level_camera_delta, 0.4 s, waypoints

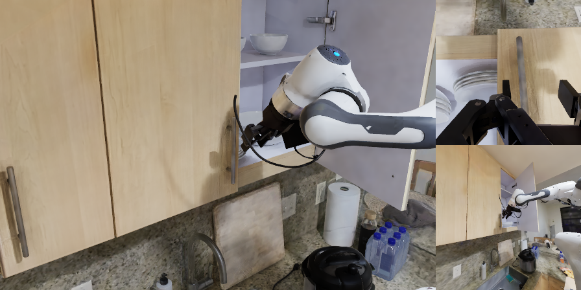R 93 364 1013, -41 76 50, -79 -1 -62, 54. Camera 1144, 0 34 94, 100 0 0

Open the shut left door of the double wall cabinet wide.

R455510562501499498484
